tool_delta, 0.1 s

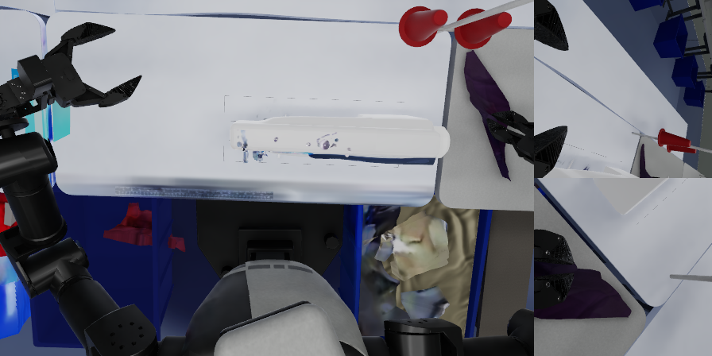R 557 1069 -69, -34 88 33, 70 0 71, 10. L -262 859 72, 75 53 40, 47 0 -88, 91. Camera 1176, 0 98 -20, 100 0 0

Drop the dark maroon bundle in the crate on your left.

R518504469499505500490 L500500500500500500501
